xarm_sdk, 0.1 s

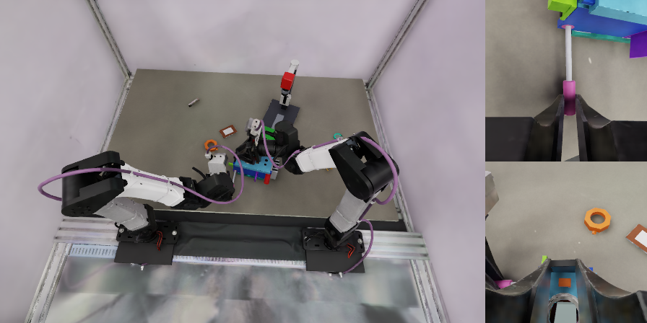R 272 22 101, 17 96 -24, 98 -19 -6, 27. L 164 45 25, 65 -36 -67, -15 -92 35, 13. Camera -192 -1 869, 49 1 -87, 4 -100 2
right.set_servo_cartesian([272.2, 22.3, 101.5, -166.8, -75.7, 66.3])
right.set_gripper_position(258)
left.set_servo_cartesian([164.2, 44.5, 24.6, 152.1, -41.1, 10.0])
left.set_gripper_position(125)

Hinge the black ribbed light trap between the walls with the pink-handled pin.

right.set_servo_cartesian([271.1, 22.1, 100.1, -168.2, -75.4, 67.9])
right.set_gripper_position(226)
left.set_servo_cartesian([175.2, 47.4, 28.4, 151.7, -42.6, 11.3])
left.set_gripper_position(102)
